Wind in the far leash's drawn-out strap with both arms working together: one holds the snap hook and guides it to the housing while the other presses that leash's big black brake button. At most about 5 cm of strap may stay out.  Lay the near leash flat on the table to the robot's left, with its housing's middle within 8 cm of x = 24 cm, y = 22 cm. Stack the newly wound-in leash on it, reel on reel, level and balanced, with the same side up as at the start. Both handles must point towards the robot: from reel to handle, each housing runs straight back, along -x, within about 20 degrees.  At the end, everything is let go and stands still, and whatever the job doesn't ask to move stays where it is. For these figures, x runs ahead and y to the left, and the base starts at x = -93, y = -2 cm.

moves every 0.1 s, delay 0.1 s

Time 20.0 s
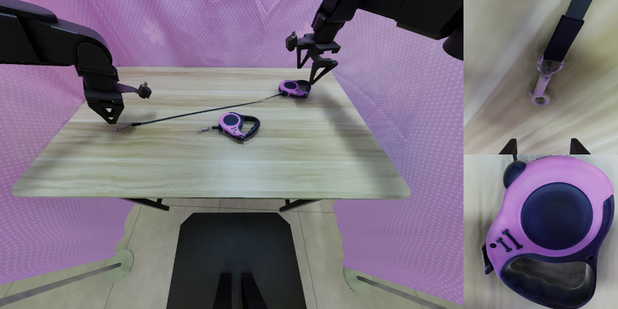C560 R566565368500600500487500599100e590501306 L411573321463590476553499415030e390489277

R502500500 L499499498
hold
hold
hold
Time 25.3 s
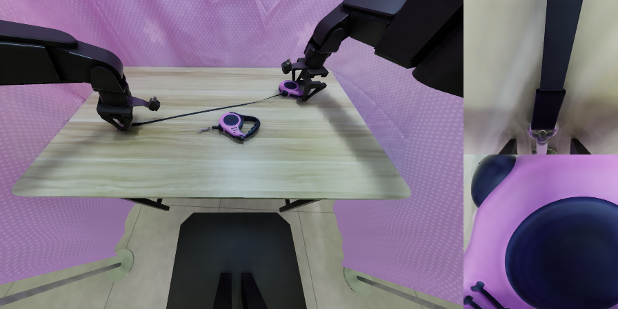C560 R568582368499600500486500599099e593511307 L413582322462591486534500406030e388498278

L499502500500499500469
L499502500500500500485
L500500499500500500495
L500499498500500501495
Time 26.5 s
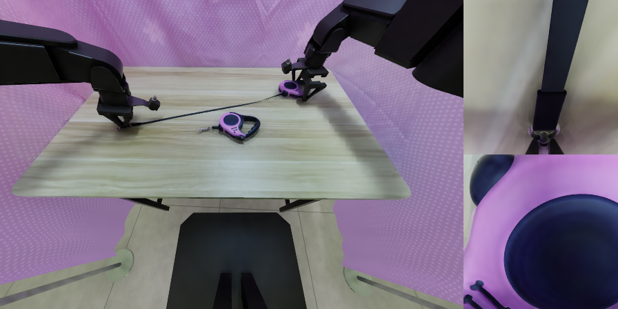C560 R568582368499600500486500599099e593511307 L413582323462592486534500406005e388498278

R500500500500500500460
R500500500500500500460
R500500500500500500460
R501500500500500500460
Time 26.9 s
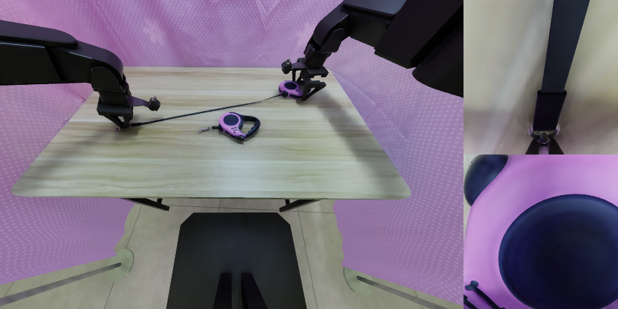C560 R568582368499600500486500599092e593511307 L413582322462591486534500406005e388498278

R501498500 L500495499
R501497500 L500489499
R499497501 L503488503501500498495
R498497501 L507489507503499496495
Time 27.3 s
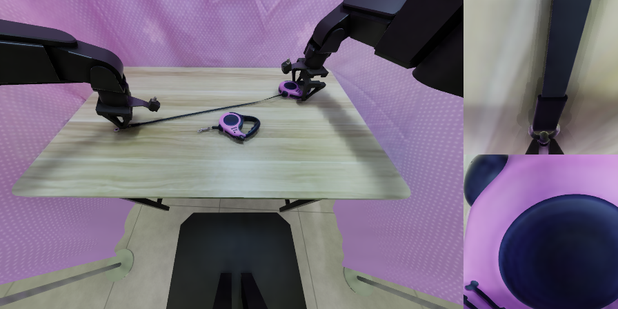C560 R567582368499600500486500599092e593511307 L413581321461591485534499406005e388497278

R494495501 L513491509504499494495
R493493501e492486502 L518489511505500492495
R491493501e490484502 L523489513505500490495
R490492501 L526490514506500489495
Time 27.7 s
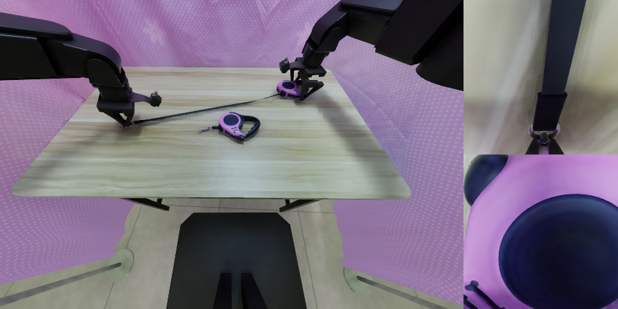C560 R565581368498600500486500599092e591509307 L418580323469594487534498406005e387496277

R486496500 L528492516506500488495
R484499500 L531494515506500487495
R483498500 L533496516506500488495
R482497500 L533499514504501488495
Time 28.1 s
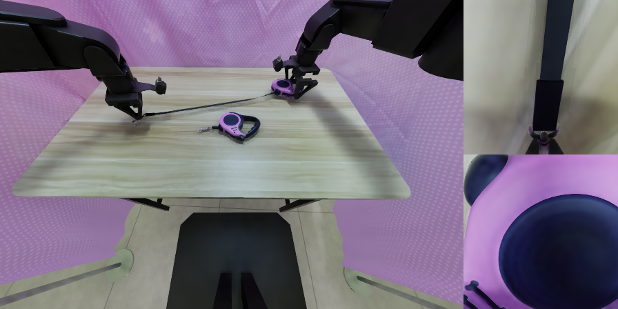C560 R559580368499600500486500599092e587506308 L428577328486599495535501406005e388496278

R482497500 L534500513504501487495
R482498500 L533499515505500487495
R482499501 L532499514505500488495
R482498501 L532499515505500488495
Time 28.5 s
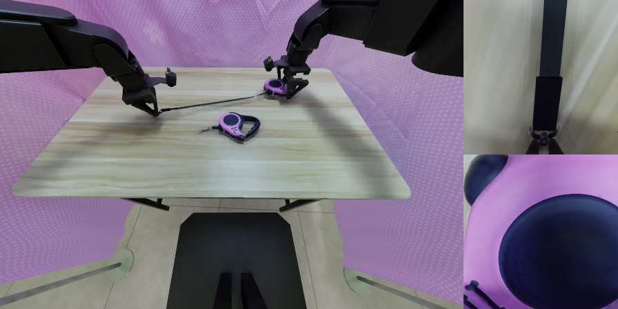C560 R551580367499600500486500599092e583505310 L441577332505600502535500406005e389499280

R482497501 L532499515505500488495e503514509
R483497501500499500490 L531498515504500488495e503516508
R482497500 L532499516505500487495
R482498501 L531498517505499487495
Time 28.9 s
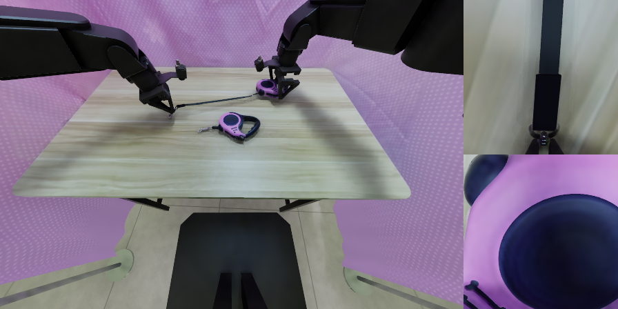C560 R543580367498600499485501599092e578505311 L453578336522597508534500406005e390503283

R484498502 L531498516505499487495
R484497502 L530499517505499488495
R483497502 L530499516505500488495
R483497502 L531498516505500487495
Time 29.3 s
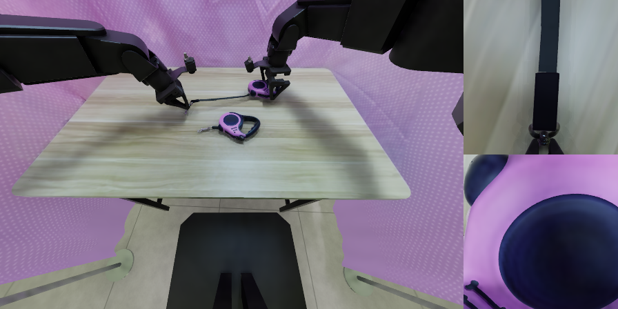C560 R537580366499600499484501599092e574505312 L464577341538592514535500406005e392506285

R484497503501500500490 L530499516504499488495
R485497503 L530499517504499488495
R488498504 L531499517505499487495e509522511
R492500504 L528499516504499489495e508522509
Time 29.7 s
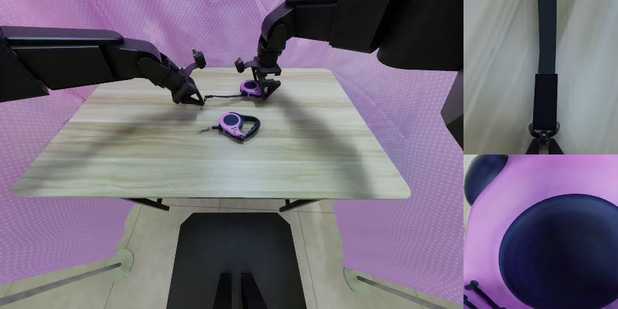C560 R528580366498600499483501598092e568505313 L478577346555581520534500406005e395511289

R497500504 L519500510502499492495
R500502504 L516499510502499494495
R501503503 L515499510502499493495
R501504503 L516499511503499494495
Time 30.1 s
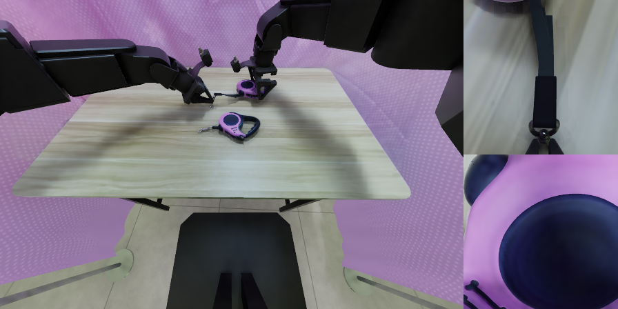C560 R526580366498600499483500598092e566505313 L484577348563574523535500406005e397517291

R501504502 L513500510502499495495
R501503503 L510500508501499496495
R501503503 L508500508501499496495
R502504502 L508500507501500496495
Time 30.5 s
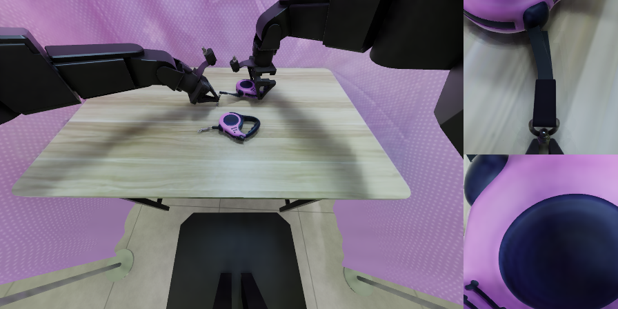C560 R525579366498600500483500599092e566505313 L489576351568569525535500406005e399519293

R502505502 L509500507501499497495
R502506501500501500460 L510499507501499496500
R501506501500501500460 L510498506501500496500
R502511499499500499460 L506499506
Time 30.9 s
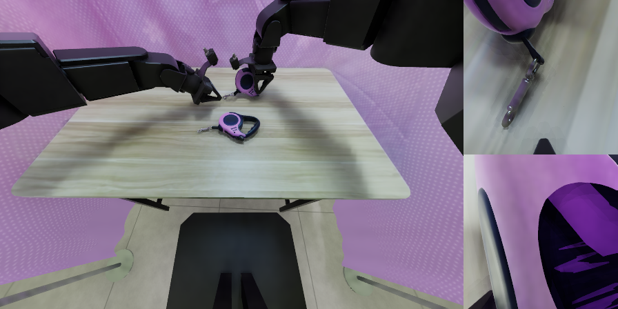C560 R525578367499600501483499599049e565504313 L491577352571566526535500406000e400520294

R500500500500500500466 L500500500500500500500
R500500500500500500480 L500500500
R502503500500500500481
R502503500500500500481 L503499501
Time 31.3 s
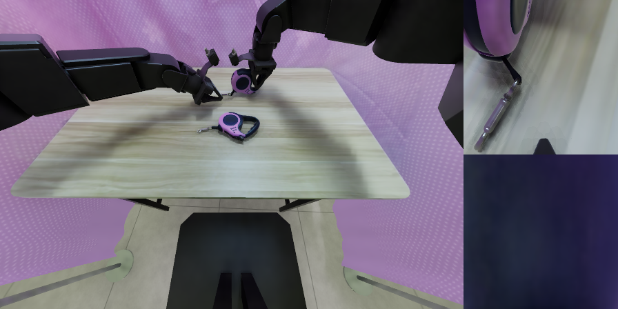C560 R524576368497600502483497599021e565503313 L492577352571565526535500406000e400521295

R502503500 L502499501
R502499500 L493491497498498501514
R502495500 L484483494497496503509
R497494497496507501490 L477474492496493504519
R493495494492513503490 L474468494495490506512
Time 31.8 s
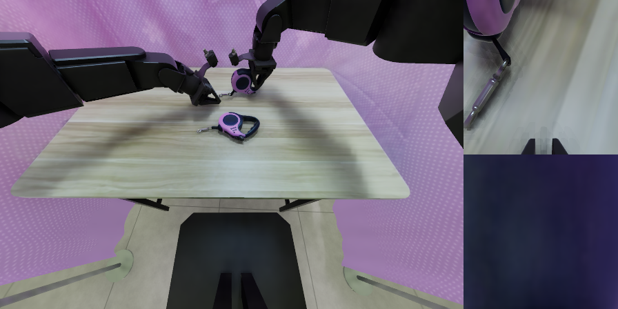C560 R524575367497600500486499599021e565503313 L489576349567570524538496408011e398519292

R495497497493514502490 L477472490495490508516
R492497498493515503490 L481476486494490508510
R492498497492515503490 L482481483493490508514
R491501496492515503490 L482485483493489508510e490490488
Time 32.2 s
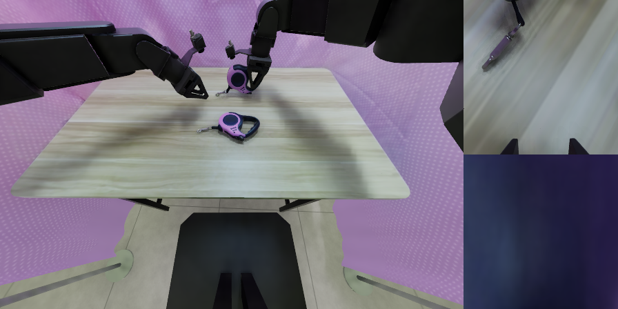C560 R520573364491599489506512599020e564503313 L478568345553581526554492416031e392512287

R490501496492515504490 L484487483492489508514e492492490
R489503493491514504490 L487486484492490507510
R490505491491514504490 L488483488494490508514
R489504491491514505490 L486484489494489508510
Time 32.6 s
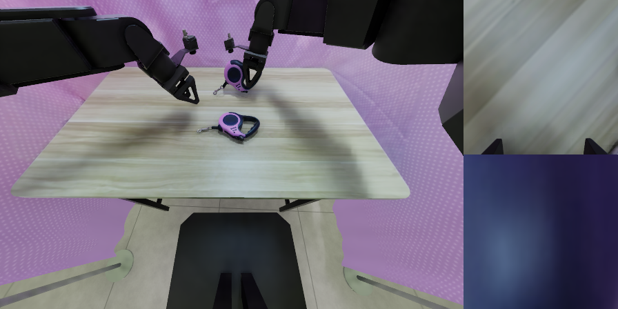C560 R516572364483597481528523593020e564503313 L471566338535591521570489429048e390508284

R489501491491514505490 L486487487493490508514
R492500493491515505490 L484490486492489509510
R493500493491515506490e519513500 L485489487493489509514
R492501492491515506490e521517500 L487488487493490509510
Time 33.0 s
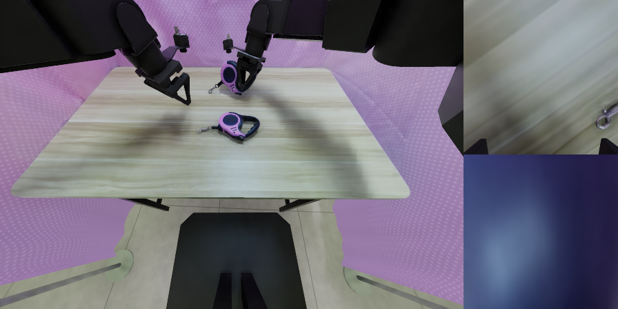C560 R511572361474593474546535581020e566505313 L463563332519597514582492444066e390503283

R490502491491514507490 L488489487492490509514
R490501492491514506490 L487489488492490509509
R489498493491514506490 L493490491494492507510e510473500
R491499493491514506490e519521498 L497491493496494505506e511471500
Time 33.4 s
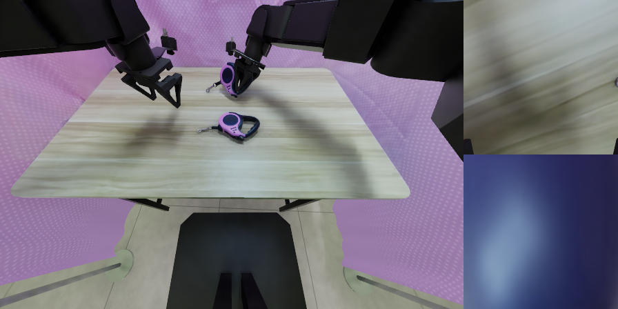C560 R507573358462587470560548564020e571509313 L455561325504600502592497460082e391497282

R492501493491515505490e522527498 L498492499500498504500
R490502491490515508490 L502496501
R489499491491514507490 L503498501e506487500
R490497493492514506490 L503497502e508483500
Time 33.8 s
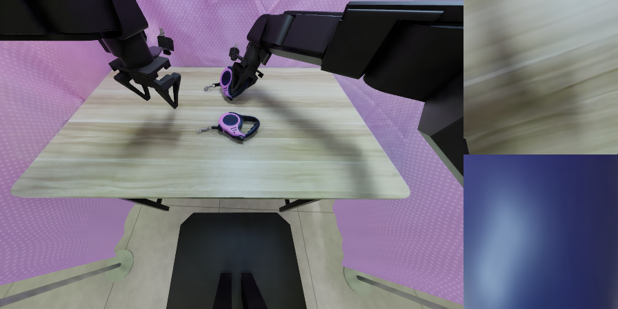C560 R502575355450581468569559541020e577516312 L454560324501600499593499464086e393491282

R491497494492514505490e516526496 L502493504
R492500494491515505490e517533495 L503495504
R488502490490515509490 L503497503
R492500492492513506490 L502498502e506489500
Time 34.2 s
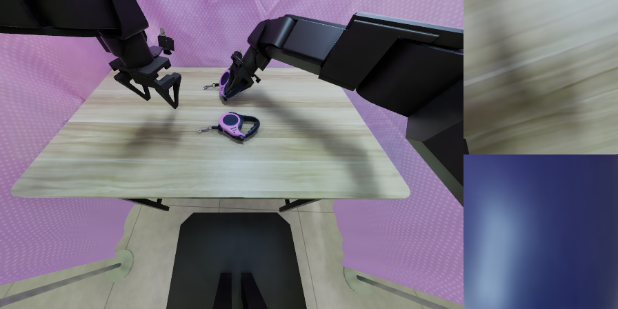C560 R498575353439574471573566517020e580523311 L454560324500600499593500463086e395488281

R497496496496508504490 Le506488499
R499498497497507504490e509527494 L497498503
R500502496495509504490e510536492 L499500502
R500505494495506505490
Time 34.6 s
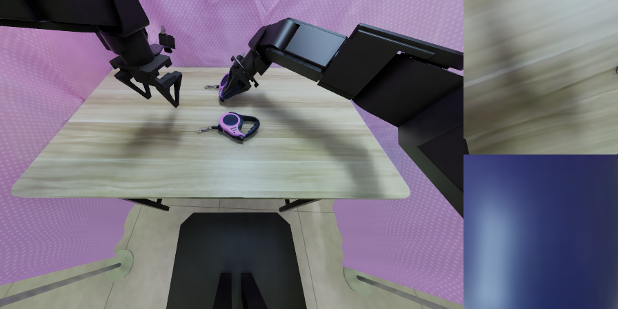C560 R496574352433570476572569503020e583529310 L455559324500600500593500463086e396485281

R504504495
R506504499e505517495
R508505500e505522494
R505506499499501503490
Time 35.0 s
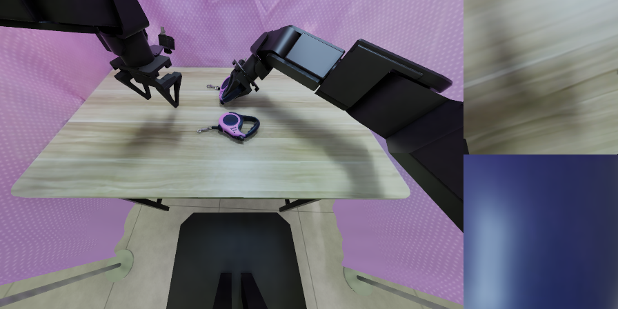C560 R496575350432569476571570500021e585536309 L455559324500600500593500463086e396485281

R504506498
R503506498
R504506499
R504506500
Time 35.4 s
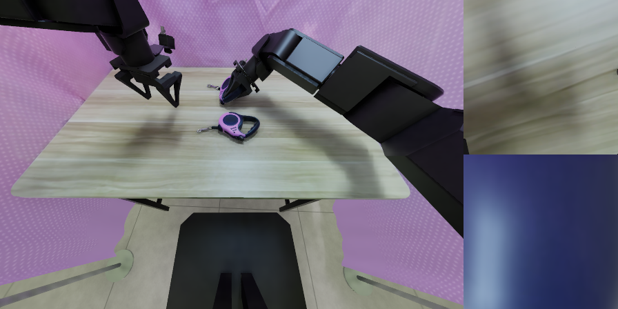C560 R496575350430567476569572500021e585540308 L455559324500600500593500463086e396485281

R504506500
R504506500
R504504501
R504504501
R503504501
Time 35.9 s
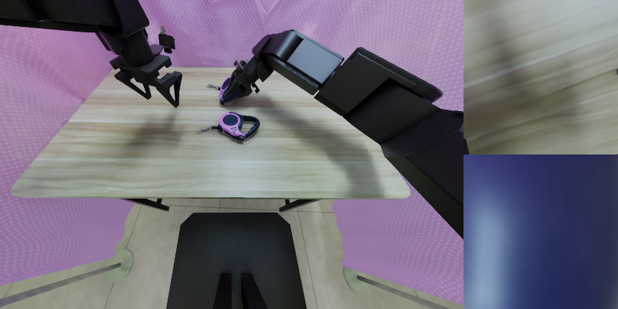C560 R497575350429567477569573500021e586540307 L455559324500600500593500463086e396485281

R503503501
R502503500
R502503500499501499514
R502503500
R502502500499500499509
R500497501
R502494504501500500507e499503499
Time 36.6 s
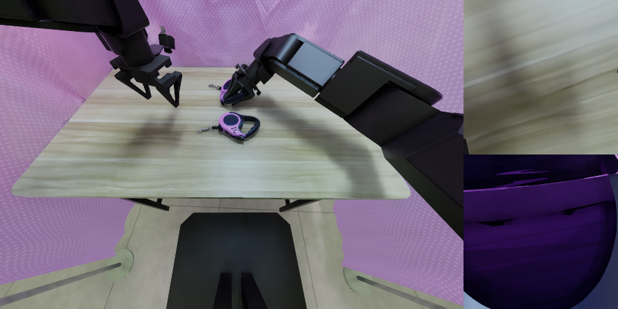C560 R498577349430567476569572498032e586541307 L455559324500600500593500463086e396485281

R505495505501500500508e501504499
R505493505500501502512
R509495505500501502508
R514494508
